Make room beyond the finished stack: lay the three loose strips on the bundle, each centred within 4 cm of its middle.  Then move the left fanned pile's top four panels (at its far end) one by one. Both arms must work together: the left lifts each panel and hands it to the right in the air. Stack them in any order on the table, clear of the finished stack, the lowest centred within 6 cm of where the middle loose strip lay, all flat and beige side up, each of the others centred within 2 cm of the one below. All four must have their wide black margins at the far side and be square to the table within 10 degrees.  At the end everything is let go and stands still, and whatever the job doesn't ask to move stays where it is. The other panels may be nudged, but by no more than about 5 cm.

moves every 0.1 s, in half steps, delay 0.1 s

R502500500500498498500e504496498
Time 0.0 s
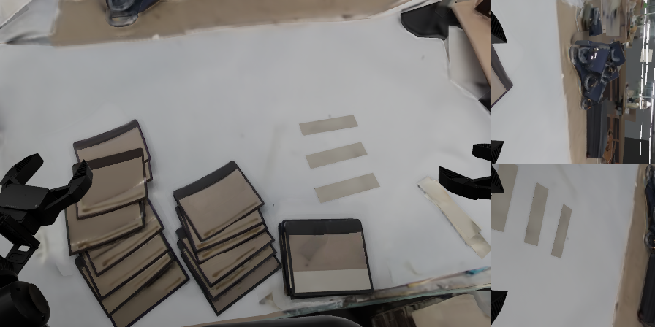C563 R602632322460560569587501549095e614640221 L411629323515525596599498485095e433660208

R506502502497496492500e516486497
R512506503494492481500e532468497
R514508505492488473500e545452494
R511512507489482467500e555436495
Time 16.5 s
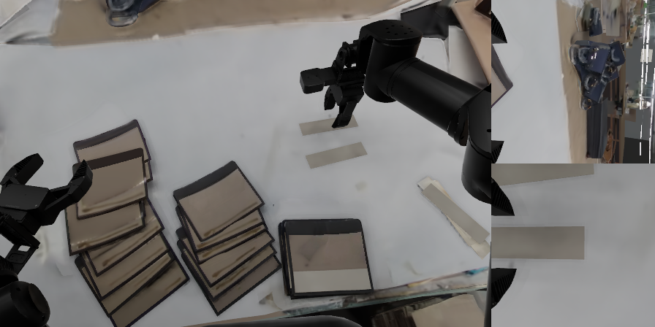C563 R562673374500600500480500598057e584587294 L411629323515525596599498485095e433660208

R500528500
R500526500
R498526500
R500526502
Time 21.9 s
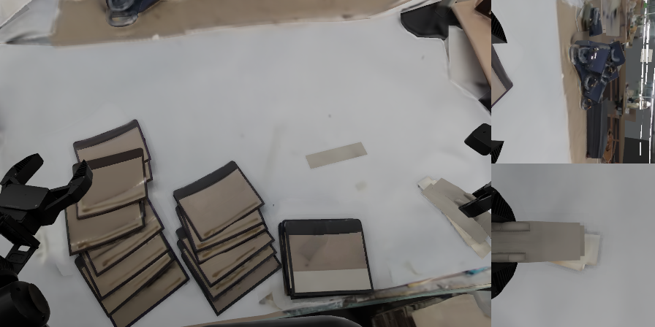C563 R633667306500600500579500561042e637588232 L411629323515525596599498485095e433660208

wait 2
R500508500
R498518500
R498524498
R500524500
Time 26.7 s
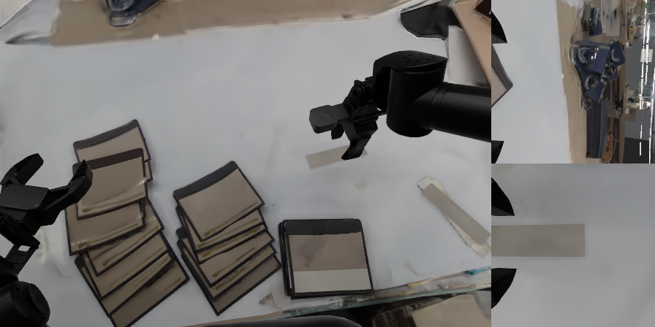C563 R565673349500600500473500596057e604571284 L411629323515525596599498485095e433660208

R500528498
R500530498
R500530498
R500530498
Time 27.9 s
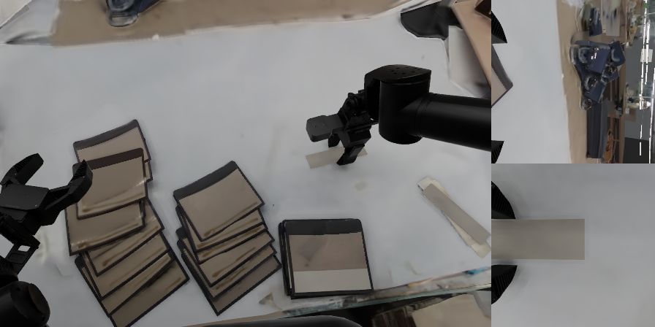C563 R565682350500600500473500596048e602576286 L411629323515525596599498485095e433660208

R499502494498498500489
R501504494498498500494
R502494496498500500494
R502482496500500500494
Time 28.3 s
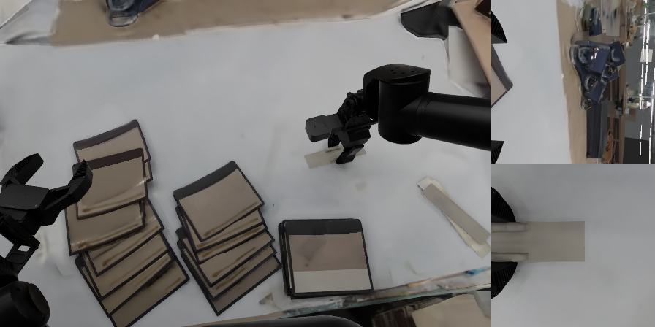C563 R564681349500600500473500596041e602575286 L411629323515525596599498485095e433660208

R500476498500500500504
R500474500
R500474500
R502474500
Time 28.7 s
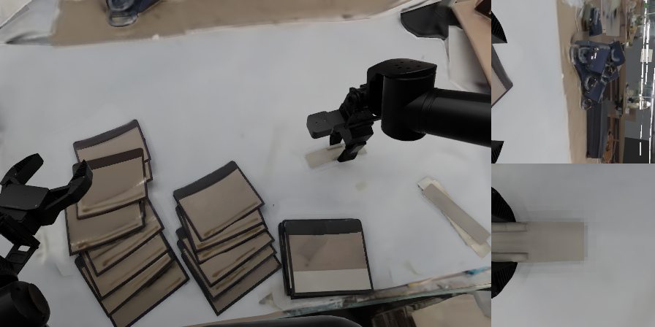C563 R564677349500600499472501596041e603573285 L411629323515525596599498485095e433660208

R502474500
R502474500
R500474500
R500476498
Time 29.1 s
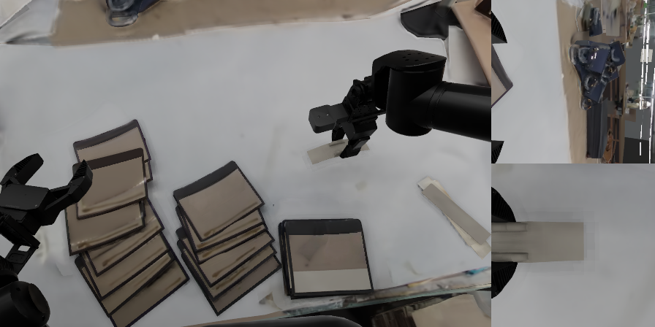C563 R564671349500600499472501596041e604571284 L411629323515525596599498485095e433660208

R500486498
R502494500
hold
hold
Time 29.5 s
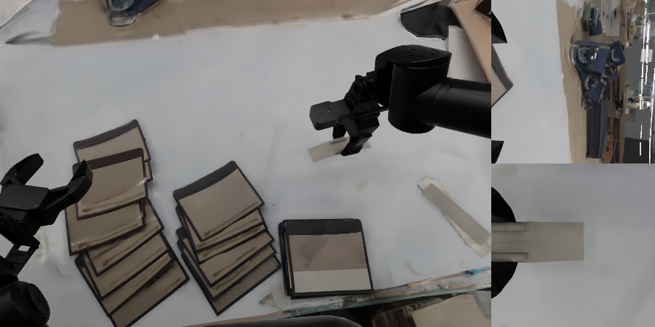C563 R564669349500600499472500596041e604569283 L411629323515525596599498485095e433660208

hold
R504502498e500498498
R515502493500506500500e502492496
R527502488498514500500e505482492
R544502482498522500500e507474487
R560504477498530502500e509466483
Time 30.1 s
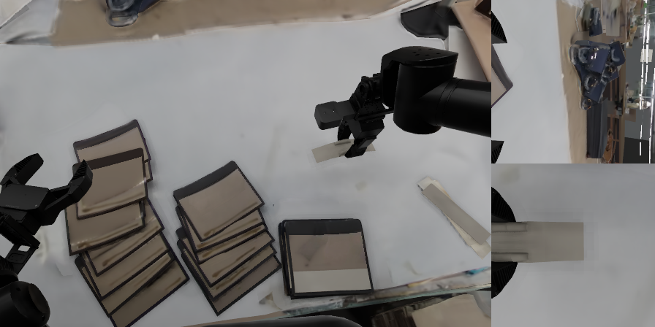C563 R568669347499600499479501598041e605567282 L411629323515525596599498485095e433660208

R577502472496536502500e512462477
R595500468498544498500e514458471
R606496463500550498500e517456465
R615494451500554498500e519454460
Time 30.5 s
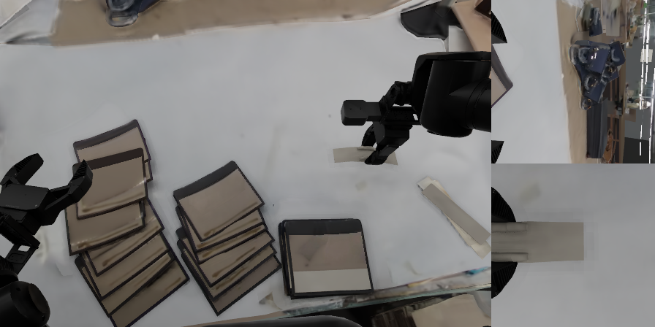C563 R583670342497600498508503600041e607559277 L411629323515525596599498485095e433660208

R623492446500560496500e522456456
R624490436500562496500e522460452
R620490430500564496500e522462450
R615490423500562496500e520466450
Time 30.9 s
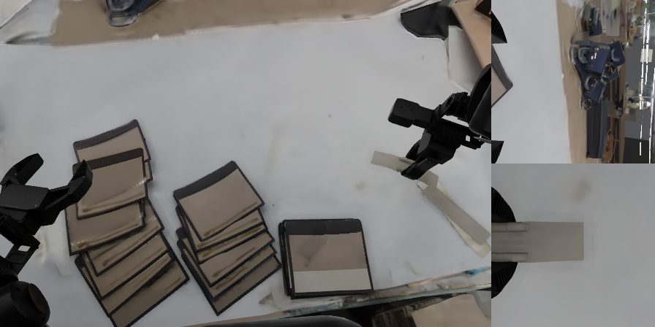C563 R607668330498600499549502587041e612550268 L411629323515525596599498485095e433660208

R603492420500560496500e520470450
R589494421500556498500e518476451
R573496426500548498500e516480455
R556498434500540498500e513486463
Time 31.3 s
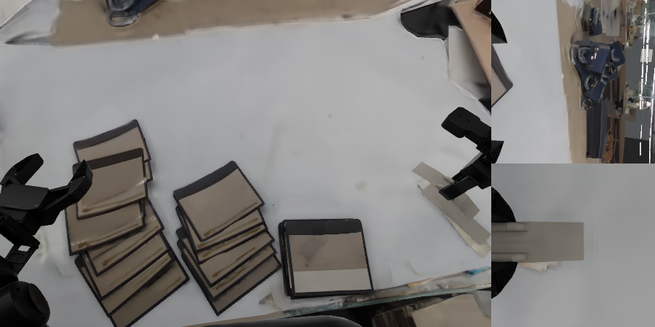C563 R626667315499600501580500560041e615545259 L411629323515525596599498485095e433660208

R536498449498530500500e510490473
R521500470498518500500e505496484
R509500489500506500500e502498494
hold
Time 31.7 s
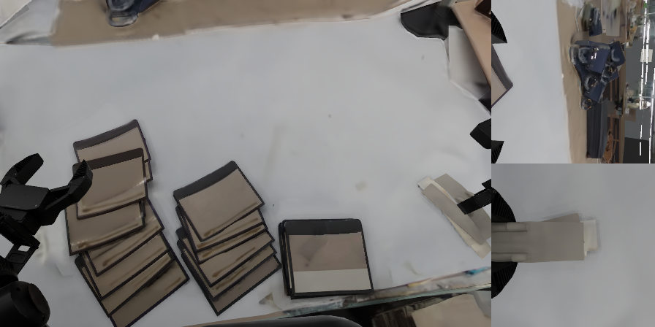C563 R633667307500600500590500544041e617543254 L411629323515525596599498485095e433660208

hold
hold
hold
R498512500
R498524500
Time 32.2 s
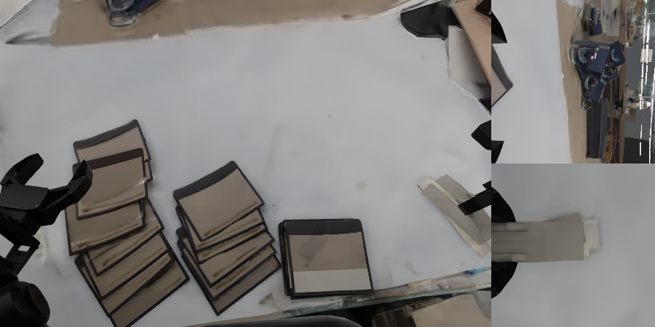C563 R633667306500600500590500544041e617543254 L411629323515525596599498485095e433660208

R498530500
R500528502
R500518502
R500518500
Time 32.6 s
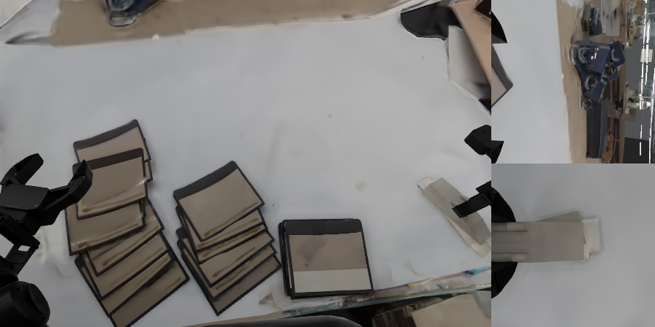C563 R633672306500600500590500544041e619546255 L411629323515525596599498485095e433660208

R500520502
R500518502
R500516502
R500518504
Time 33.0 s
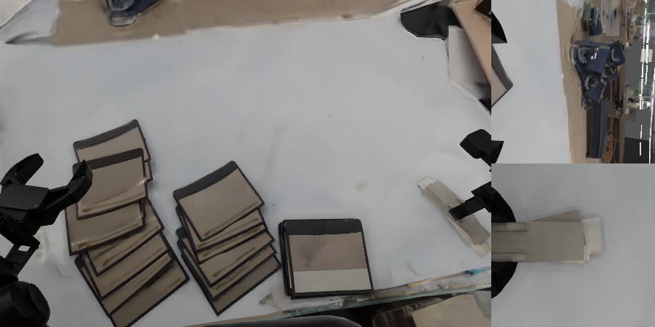C563 R633675306500600500590500544041e619549256 L411629323515525596599498485095e433660208

R500518500
R500512502
R500504502500500500518
R500500502500500500518
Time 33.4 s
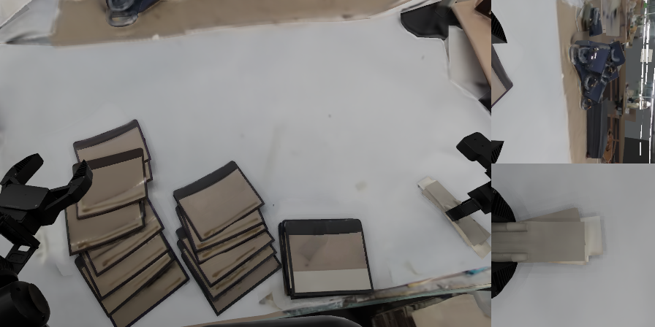C563 R633678306500600500590500544042e620550257 L411629323515525596599498485095e433660208

R502490502500500500514
R502482502500500500506
R502478502
R502478500
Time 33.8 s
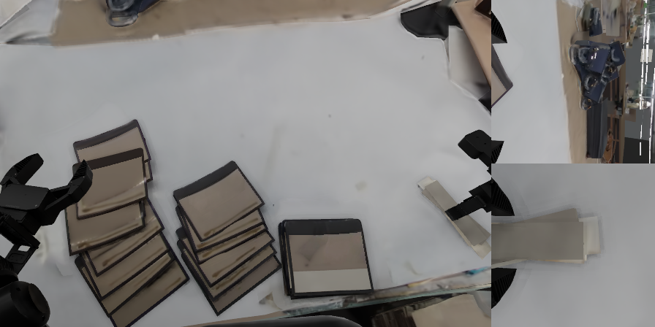C563 R633676306499600500590501544057e620549256 L411629323515525596599498485095e433660208

R500478498
R500478500
R500486500
R502494498
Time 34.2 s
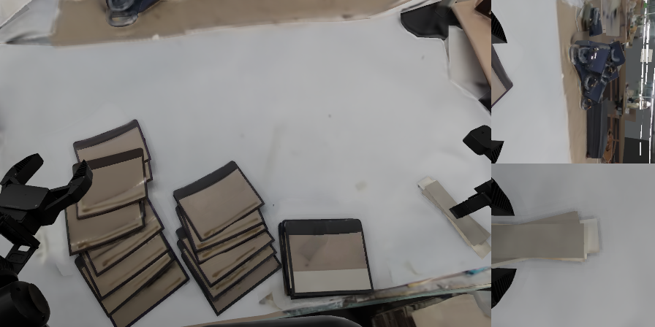C563 R633672307500600500590500544058e619547255 L411629323515525596599498485095e433660208

R500500496
hold
hold
hold
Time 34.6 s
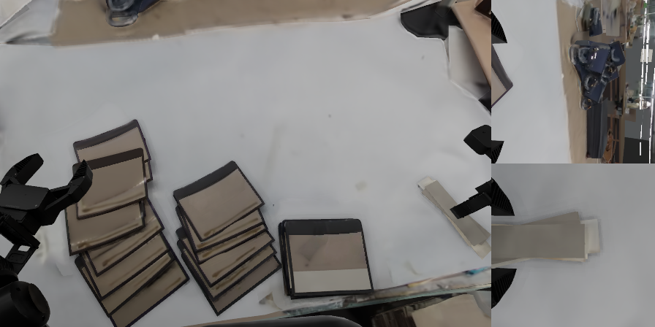C563 R633672306499600500590501544058e619546255 L411629323515525596599498485095e433659209

hold
L490510499495498494495
L482518500489498489495
L470526501481496482487
L464532501478494478488
L460532501478494478482
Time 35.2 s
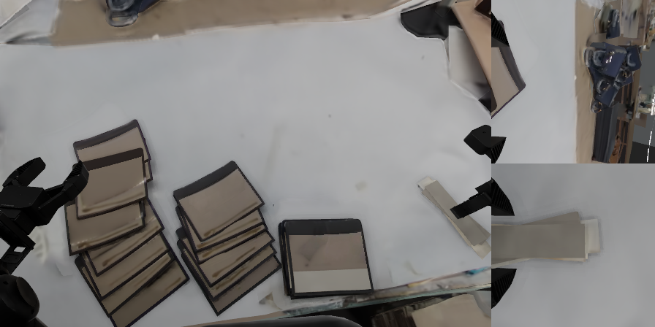C563 R633672306500600500590501544058e619546255 L406634323516533593598487488087e429658213

L460532501476494478487
L456536502482496478482
L474520502483494485487e399456465
L472522498477492482492e374440453
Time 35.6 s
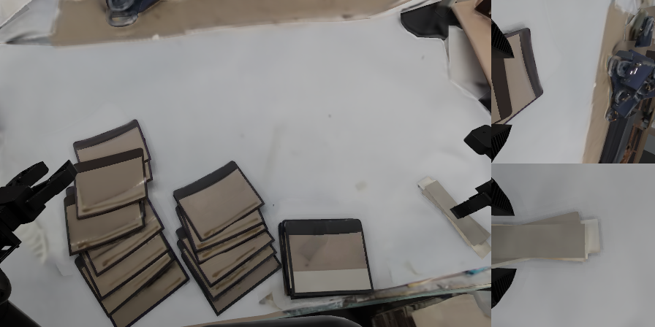C563 R633672306500600500590501544058e619546255 L400641324519542589596472493068e421655217

L461526491470490477488e367428459
L447536483463488469490e370420471
L435538480459486462483e379414486
L425540482457484460487e392414499
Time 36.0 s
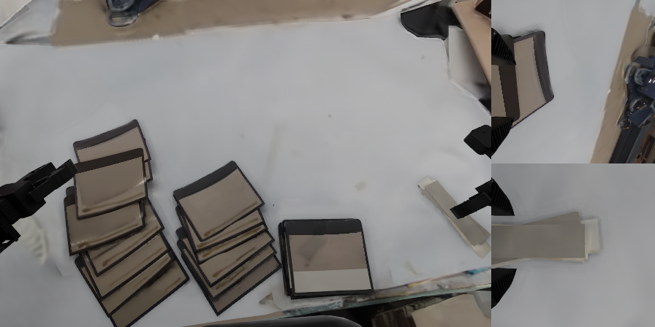C563 R633672306500600500590501544058e619546255 L397647325522551583593464498054e408648214

L421540483459484460482e407416512
L425544490461486463487e422420517
L438544497468488469482
L460542501474492476488
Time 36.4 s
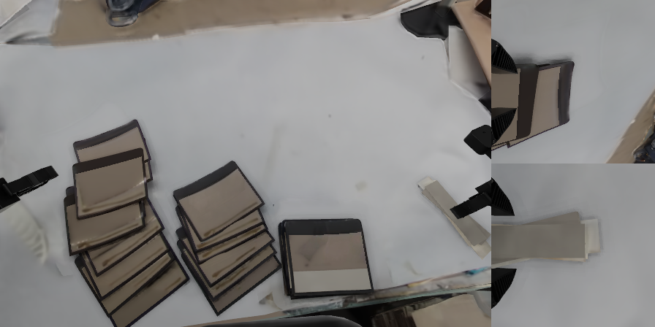C563 R633672306500600500590501544058e619546255 L385655322529564571581444517035e392634216

L481540510483496485489e471456514
L496532520491498491494e478468502
L503532516492500497500
L505526514
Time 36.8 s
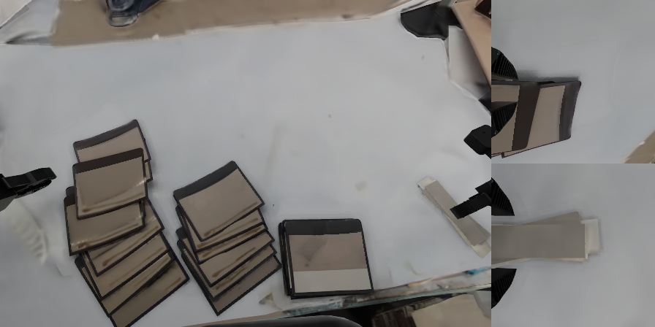C563 R633672306500600500590501544058e619546255 L381662325534568565575439525024e387626219

L503514514
L505510512e487482489
L507510511e481476486
L502518504
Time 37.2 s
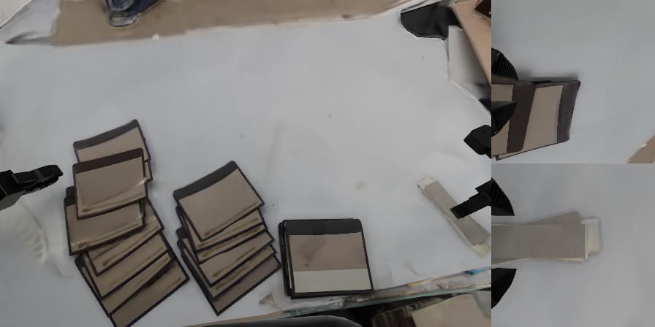C563 R633672306500600500590501544058e619546255 L382665328534568565574438526023e386625220

L510518505
L505512508
L503506508e494490498
L502502504e492488495
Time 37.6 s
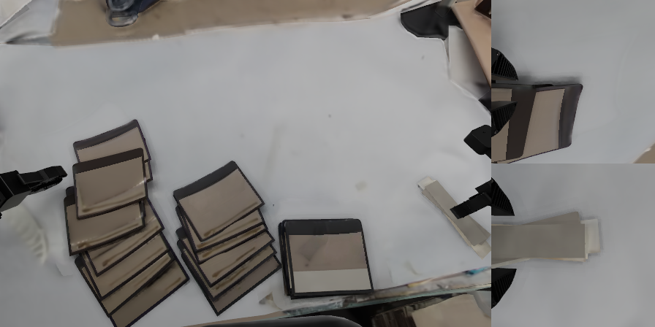C563 R633672306500600500590501544058e619546255 L383668329534569564575439526023e385624219

hold
hold
hold
hold
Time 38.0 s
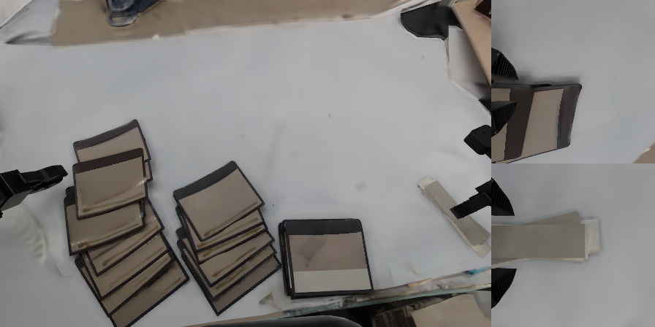C563 R633672306500600500590501544058e619546255 L383668329534569564575439526023e385622219

L507512511498500496500
L512522521
L512522521
L509514517
L507512515e497492510
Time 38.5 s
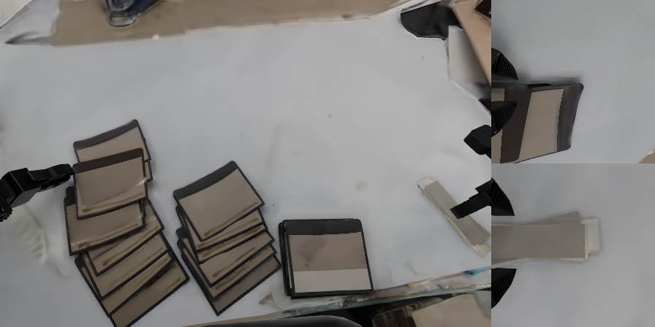C563 R633672306500600500590501544058e619546255 L385672332535569563574438527023e386623222

L507512517e497492510
L505516512
L505514514
L503510510500500500493
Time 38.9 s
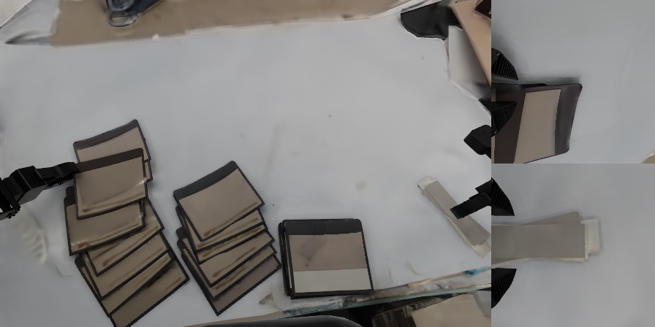C563 R633672306500600500590501544058e619546255 L387674335535569563574438527023e386623223

L498504504500500500493
L492502499500500500488
L492504499500500500491
L492504499498500500483
